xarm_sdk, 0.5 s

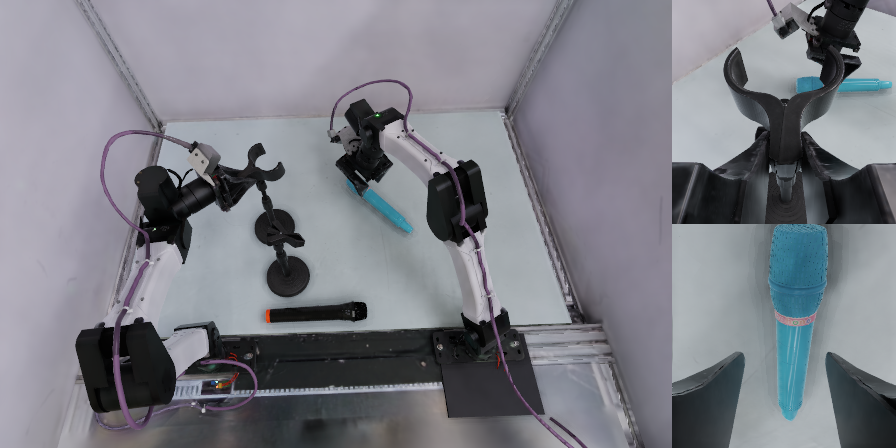R 423 -83 79, 19 18 -97, 68 -74 0, 62. L 328 197 259, 64 -77 -6, -77 -64 1, 19. Camera -181 15 937, 49 -1 -87, -4 -100 -1
right.set_servo_cartesian([422.6, -82.9, 79.1, -179.8, -15.0, 42.5])
right.set_gripper_position(610)
left.set_servo_cartesian([328.1, 197.0, 259.2, 173.2, -86.3, -43.5])
left.set_gripper_position(188)

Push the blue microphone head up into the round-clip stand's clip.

right.set_servo_cartesian([417.6, -99.8, 69.4, -179.8, -8.4, 42.2])
right.set_gripper_position(615)
left.set_servo_cartesian([328.1, 197.0, 255.1, 166.0, -85.8, -36.3])
left.set_gripper_position(0)
